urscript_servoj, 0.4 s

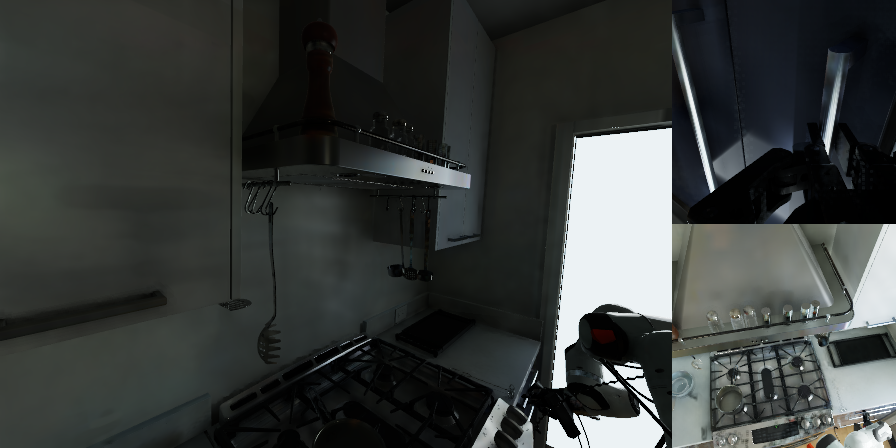R joints -46 42 -6 -105 104 135 -60, 534 -482 -78, 83 1 -55, 54 18 82, 17. Camera -15 687 691, 89 -46 -8, -45 -89 3
servoj([-0.8001, 0.7251, -0.0970, -1.8410, 1.8198, 2.3648, -1.0530])
rq_move(205)

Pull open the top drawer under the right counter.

servoj([-0.8124, 0.7181, -0.1039, -1.8554, 1.8120, 2.3511, -1.0597])
rq_move(255)
